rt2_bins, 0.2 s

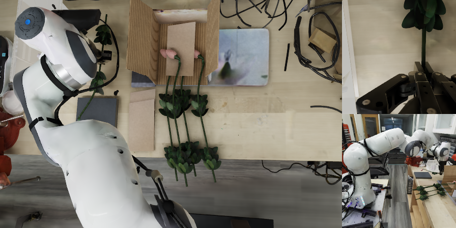R 737 344 42, 9 -1 -100, -6 -100 0, 7. Camera 469 -8 865, 12 15 -98, 2 -99 -15

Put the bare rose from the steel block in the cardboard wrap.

0 128 128 132 128 128 128 236
